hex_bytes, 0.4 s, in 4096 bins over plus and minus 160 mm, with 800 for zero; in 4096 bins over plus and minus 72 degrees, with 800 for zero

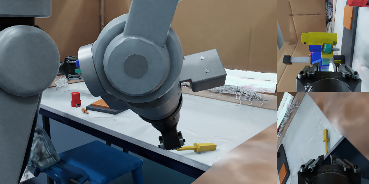R 73 226 516, 25 66 71, 15 70 -70, 20. L -157 171 1060, 99 -1 -17, 1 100 1, 38. Camera 272, 0 24 97, 100 -1 0

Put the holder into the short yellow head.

7F680D997800800800CE880780E9328008008009DC
